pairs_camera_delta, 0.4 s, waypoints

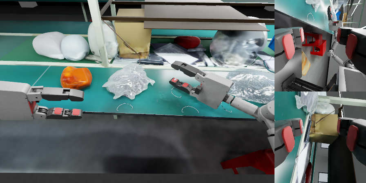R 218 -108 777, -72 -48 51, -9 -66 -75, 106. L -257 64 583, 93 9 36, 33 -66 -67, 106. Base. Head 0 46. Camera 601, 0 -69 -72

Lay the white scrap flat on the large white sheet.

R: position x=+33 y=-54 z=+55 rotation rx=-0.1 ry=+9.9 rz=+8.7 grip=-1 | L: position x=+0 y=+0 z=+0 rotation rx=+0.4 ry=+0.0 rz=-0.5 | base forward=+0 left=+0 turn_left=+0.0 | head pan=+0.0 tilt=-0.2
